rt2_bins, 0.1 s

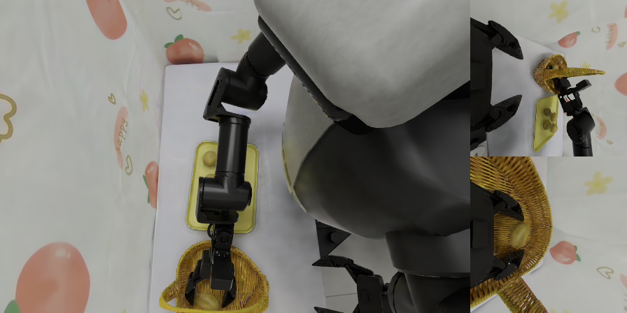R 302 301 27, 27 79 -54, 96 -20 19, 79. L 27 263 115, 80 -12 -58, -14 -99 1, 92. Camera 207 134 808, -3 -32 -95, -99 10 0

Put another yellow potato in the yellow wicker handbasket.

0 128 128 128 128 128 128 32 128 128 128 128 128 128 0
